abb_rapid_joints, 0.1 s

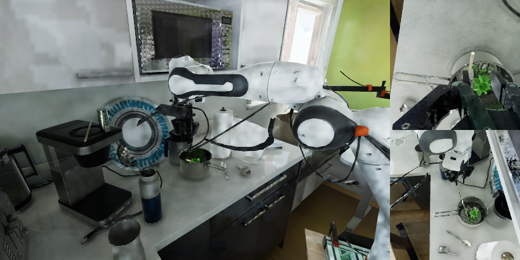R joints -5 33 -9 -58 1 90 87, 697 -144 244, -2 -6 -100, 98 -18 -1, 33. Camera 331 525 586, 41 -84 -36, -90 -43 -1
MoveAbsJ [-4.7,32.6,-9.2,-58.3,1.5,90.3,87.2], vmax, fine, tool0;
g_MoveTo 33.3;

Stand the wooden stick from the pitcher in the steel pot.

MoveAbsJ [-5.3,34.1,-9.2,-56.2,2.0,88.8,87.0], vmax, fine, tool0;
g_MoveTo 34.2;
